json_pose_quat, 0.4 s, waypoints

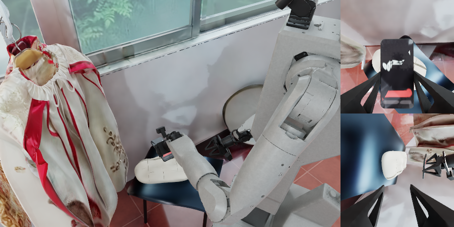R 335 -84 170, 69 52 -51, 40 32 86, 60. L 548 56 217, 48 -27 -84, -51 -86 -1, 72. Camera 78 891 1301, 35 -67 -66, -89 -46 0
{"right": {"position": [0.335, -0.084, 0.170], "rotation": [0.223, 0.383, 0.780, 0.442], "gripper": 0.060}, "left": {"position": [0.548, 0.056, 0.217], "rotation": [0.070, 0.923, -0.255, 0.278], "gripper": 0.072}}

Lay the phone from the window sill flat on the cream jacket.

{"left": {"position": [0.542, 0.060, 0.132], "rotation": [0.065, 0.934, -0.267, 0.230], "gripper": 0.062}}
